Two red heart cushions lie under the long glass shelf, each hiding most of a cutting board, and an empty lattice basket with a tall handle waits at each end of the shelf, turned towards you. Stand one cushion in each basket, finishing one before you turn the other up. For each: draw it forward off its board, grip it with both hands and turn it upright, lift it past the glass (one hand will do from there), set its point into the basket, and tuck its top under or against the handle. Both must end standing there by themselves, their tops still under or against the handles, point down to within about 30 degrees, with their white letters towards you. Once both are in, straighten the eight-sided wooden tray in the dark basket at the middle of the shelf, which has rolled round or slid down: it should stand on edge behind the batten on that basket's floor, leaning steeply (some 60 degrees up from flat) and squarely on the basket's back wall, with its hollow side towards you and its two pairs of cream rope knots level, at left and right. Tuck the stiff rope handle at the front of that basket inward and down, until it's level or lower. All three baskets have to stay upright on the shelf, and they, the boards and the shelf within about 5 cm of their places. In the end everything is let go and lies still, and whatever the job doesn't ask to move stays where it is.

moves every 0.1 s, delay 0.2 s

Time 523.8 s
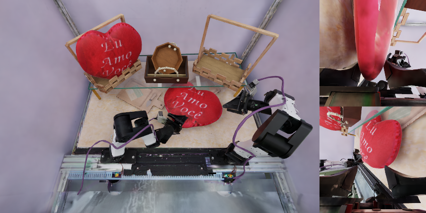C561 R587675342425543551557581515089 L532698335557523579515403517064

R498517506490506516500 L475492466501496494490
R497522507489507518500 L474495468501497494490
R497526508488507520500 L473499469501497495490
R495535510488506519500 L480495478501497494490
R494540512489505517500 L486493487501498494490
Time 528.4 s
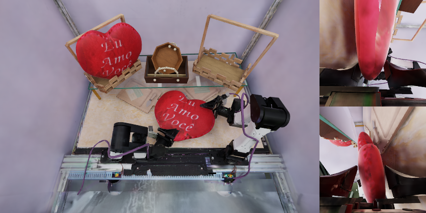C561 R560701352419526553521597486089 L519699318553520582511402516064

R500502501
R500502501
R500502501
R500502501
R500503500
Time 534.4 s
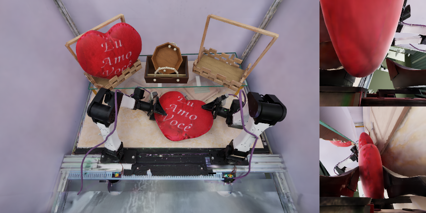C561 R560703353419525553520597486065 L500701341593533485533406498088

L500498498
L500498498
hold
hold
hold
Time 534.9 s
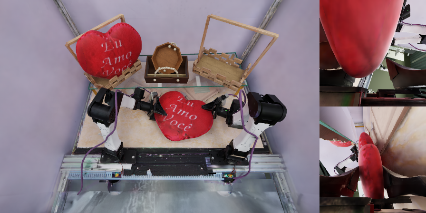C561 R560703353419525553520597486065 L501701341593533485533405498088

hold
R500496497 L499497497
R499492495 L498493494
R498488493 L497491492
R497486492 L497488490
R498492494 L497489491
R499498495497500500490 L497493491
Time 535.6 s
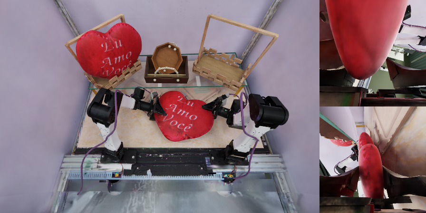C561 R560700351419524554521597488065 L501700340593532484532405498088

R499503497496500500490 L497498491
R499504498496500500490 L497500492
R500502499 L497500492
L497500493
L498500494
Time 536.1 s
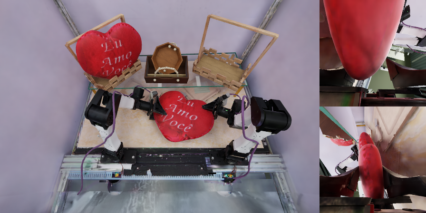C561 R560699350419525553520597486065 L500697340594532485532405497088

L499499497
hold
R500500502
R500500502
R500500502
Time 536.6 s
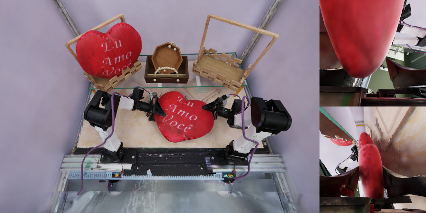C561 R560699350419525553520597485065 L500697338593532484532405498088

R500500502
R500500502
L500502500500499500460
L500502500500499500460
L500502501501500499460
L501500504503500498464
R499497495500499499490 L501496495501499499464
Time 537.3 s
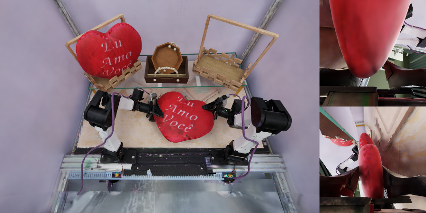C561 R560699350419525553520597485065 L499698337593533484534406501067

R498494488499498500490 L500492486500498499464
R497491479498497500490 L499488476499497499490
R497491473497497501490 L500485471499497500490
R497491469496497501490 L500485468500495501490
R497491467495496501490 L501485469501494501490
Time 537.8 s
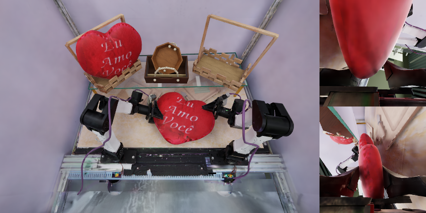C561 R559696347418524551521597488065 L499695332594532486532405501065

R497480470501495499490 L503482472508492499490
R499470474506495497490 L504479478514491498490
R501465483509496495490 L507479492518491496490
R503463493511497494490 L508479504520491495490
R504470501508498495490 L509483514518491495490
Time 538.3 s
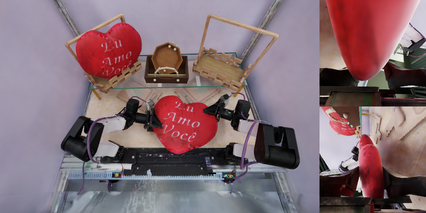C561 R556684338414521547524597500065 L498688317595530491530405496064

R505472504507498495490 L509483519517492495490
R505470506508498494490 L509482521517492494490
R505464508510498493490 L510478525519492493490
R505459508512499493490 L510475527521492493490
R504459508512499493490 L509474527521492492490
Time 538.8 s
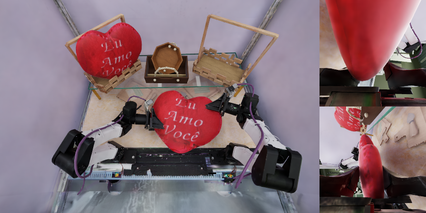C561 R557669340414519547531593519065 L501681317597523500523405480064

R504458508512499493490 L509472527521492492490
R504471507507500495490 L507478524517493494490
R504462506510500493490 L509472526519493493490
R504452505513500492490 L510466528522493491490
R504436504519500490490 L513456531527492489490
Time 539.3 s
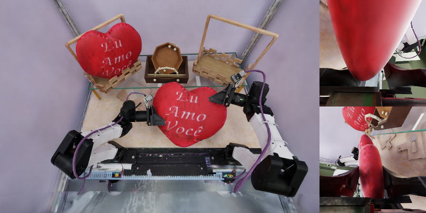C561 R558653342413517547537585537065 L503674321599514507515408463063

R504429502522500489490 L514452532530491487490
R503432499521500488490 L514452531530491487490
R502435497521500488490 L514453531529491487490
R501437496521500488490 L513452531529491487490
R501441496520501488490 L513453529529491487490
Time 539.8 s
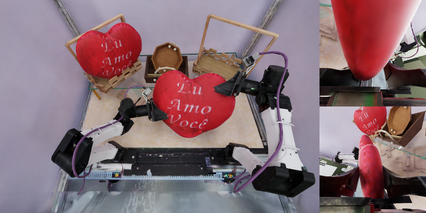C561 R558626342414514548545566561065 L507659326599497511504421439062

R501443493520501488490 L512453527528490487490
R500445491520501488490 L512452526528490486490
R500448488521501488490 L511452525529490486490
R499451486521501488490 L510452524529490486490
R499455485521501488490 L510452523529490486490
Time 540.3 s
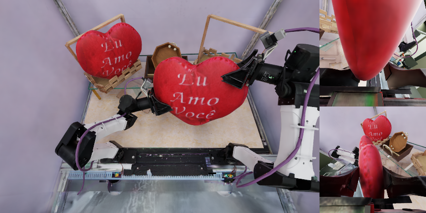C561 R556599337414511549550536579065 L512643331597478510495443418061

R499456485521501488490 L509451522529490485490
R501474493514502491490 L507464520521490488490
R503491501506503494490 L503477517514491491490
R505505508500504497490 L501489515506492495490
R505508511497504498490 L500492515504492495490
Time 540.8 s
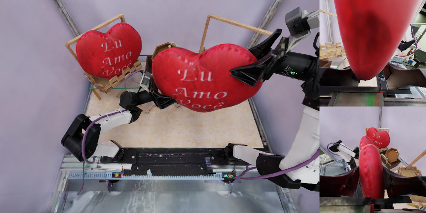C561 R553579328413507548549505587065 L516629334592462504492471405061

R505507510498505498490 L500492515503492495490
R505507511497505498490 L500492515503492495490
R505506510497505499490 L499491515503493496490
R505505510497505499490 L499490514502493496490
R504504509497505500490 L498489513502493496490
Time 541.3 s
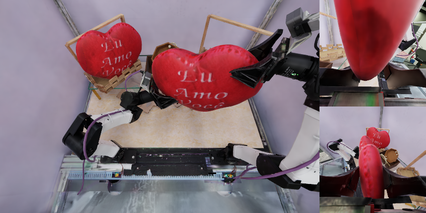C561 R553579327413508548548502588065 L517630335592461503492473404060

R504504507497504500490 L497489511502493496490
R504504507497504500490 L497489510502493496490
R504504507497504500490 L497489510502494496490
R503504506497504500490 L497489510502494496490
R503504506497504500490 L497489509501494496490
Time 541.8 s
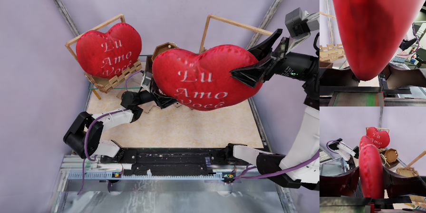C561 R553579328413508548548502588065 L517630335592462503492473404060

R503504506496504500490 L497490509501495496490
R503505506496504500490 L497491508501495496490
R503505506496504500490 L497491507500495496490
R503507506495504500490 L497493507500496497490
R503507506495504500490 L497493507500496497490
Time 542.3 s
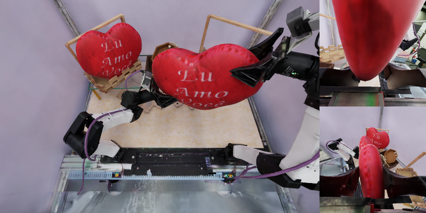C561 R553578328413507548548500588065 L517629336592461504493475403060

R503507506495504500490 L497493506500496497490
R503507505495503500490 L497493506499496497490
R503506505495503500490 L498493506499496497490
R502505505496503500490 L498493506499496497490
R502505504496503500490 L498493505499496497490
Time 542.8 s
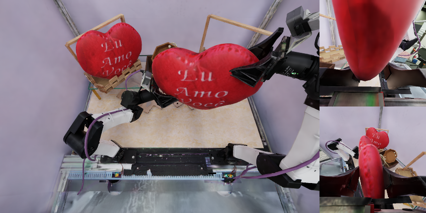C561 R553579328413508549549500587065 L517629336592461504494475403060

R502505503497502500490 L498493504500497496490
R502504502497502500490 L498493504500497496490
R502504502497502500490 L498493504500497496490
R502504501497502500490 L498493504500497497490
R502504501497502500490 L498493504500497497490
R502504501497502500490 L498493504500497497490
R502504501497502500490 L498493504500497497490
R502504501497502500490 L498493504500497497490
R501504501497501500490 L498493504500497497490
R501504501 L498494504500497497490
R501504501 L498494504500497497490
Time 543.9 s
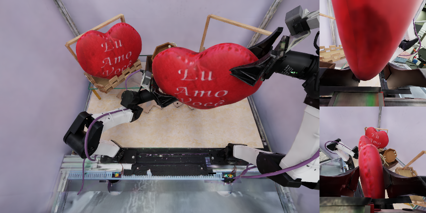C561 R554579329413508549550501587065 L517629337592461505494475403060

R501504501 L498494504500497497529
R501504501 L498494504499497497529
R501504501 L499495504499497497526
R494495492504493501490 L504516491495506506500
R492488487510490501490 L511533485493512512500
R492488487510490501490 L511534484493512512500
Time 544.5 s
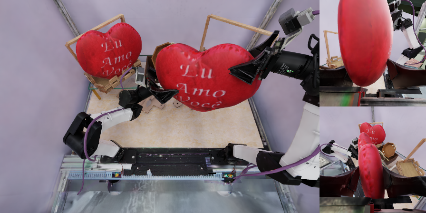C561 R556583333419515557558512580065 L514619343584448515505481402089

R492488489510490501490 L511533483494513512500
R492486489511490502490 L497536487493505515500
R493484489512491503490 L484538492493498518500
R499484500513494503490 L475535502494491519500
R505486512512497503490 L471528513496485519500
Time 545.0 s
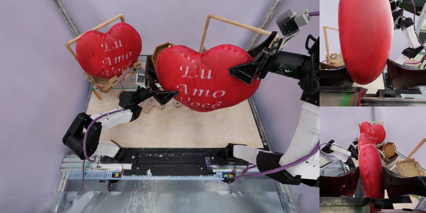C561 R556584333418514556557511581065 L513623342586452517506476403089

R511489528509499502490 L478530525494484520500
R515492539508501501490 L484535532491483520500
R511494533505500501490 L492535528490488518500
R511497532504499501490 L492531529491488517500
R512498530503499501490 L489522528493488516500
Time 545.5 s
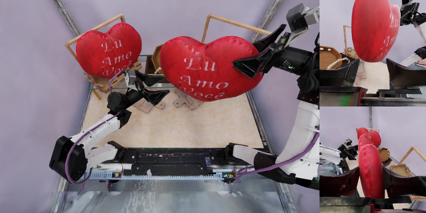C561 R561581340420506560560501580065 L502625346585463537530477408089

R511495523504499500490 L487513525495489513500
R512496525504498500490 L485508523496488513500
R513497527503497500490 L485508523496487514500
R510494521504497499490 L488509520496489513500
R512493521505497499490 L486509520496489514500
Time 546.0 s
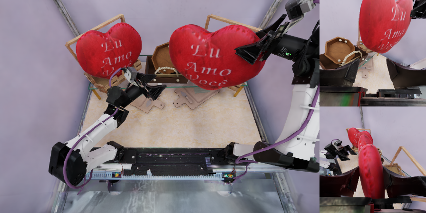C561 R569583356424506565565500576065 L497630356580477556550476417089

R512491520506496498490 L485510521495489514500
R511490518506496499490 L485509520495489514500
R513492522506496499490 L484506519496489514500
R513495524506496499490 L483507519495489514500
R511494520506496499490 L484507517495490513500
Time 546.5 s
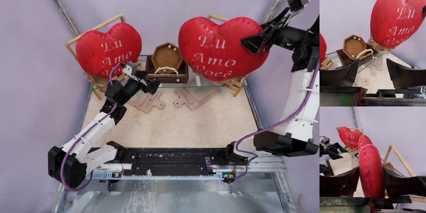C561 R578586369428506569569498572065 L491630364570488571568480430089

R513493522507497499490 L482506518495489514500
R512493520508497499490 L483507517495490514500
R510491517508497499490 L485507516494491514500
R508490514507496499490 L488508515494493513500
R505491511505496500490 L491510513494495511500
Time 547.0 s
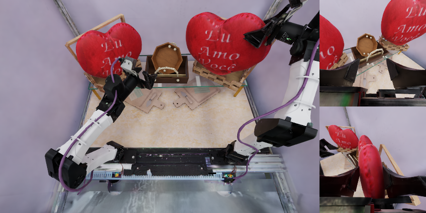C561 R587589382432505573573494569065 L483630370556498583582487445089

R502491508504495501490 L493510510495497510500
R500490503504495501490 L496509509495499508500
R497488500504495501490 L498505507496500507500
R496488498503495501490 L500503507497501506500
R495490499502494501490 L501503506497502505500
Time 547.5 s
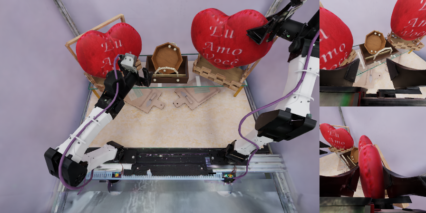C561 R593590389434502575574490566065 L478631374545506589589494455089

R496492500501494501490 L502503506497502505500
R497492500502495501490 L502502506497503504500
R495491497502495501490 L503502505498503504500
R492489493502494501490 L505502504498504503500
R491490492501494501490 L507502503498505502500
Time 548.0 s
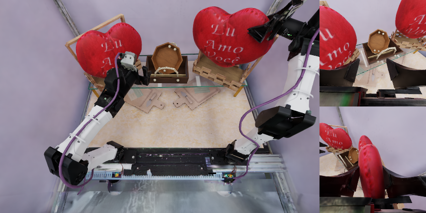C561 R595591392434501575575489566065 L475631375540509591592497460089

R491492492500494501490 L508501503498506502500
R491492492500495501490 L509501503498506502500
R491492492500495501490 L509501503498506502500
R492493493500495501490 L508501502498506501500
R493494494500496501490 L507502499499506501500
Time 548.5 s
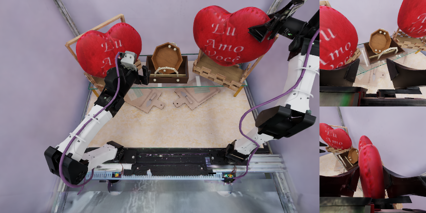C561 R595590392433500575574488566065 L475631376539510592592498461089

R495497496 L506501498500505500500
R497500499 L505499498500504500500
L503499498
hold
hold
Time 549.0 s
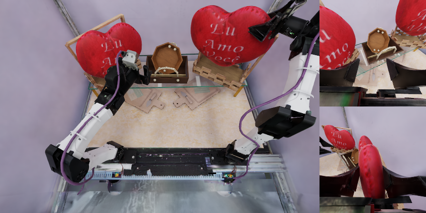C561 R593588390430499571571489570065 L477632376543512589590498457089

R501501501
R501501501
R501501501
R501501501
R501501501
R501501501
R502512502499502501490
R503524503497503502490
R503534503496503502490
R501534499497502502490
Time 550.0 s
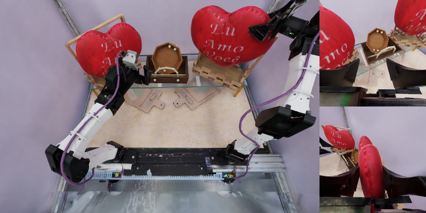C561 R594590391430500572571489569065 L477632376544512589590498456089

R499515495
R498509493503501500490
R497504493504500500490
R497507493502500500490
R497504493
